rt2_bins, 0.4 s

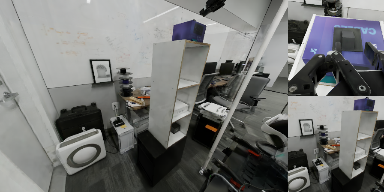R 610 -164 457, 85 15 -50, 18 -98 0, 45. Camera 169 519 216, 78 -48 -40, -52 -85 2

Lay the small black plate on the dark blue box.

1 128 128 128 128 128 128 125
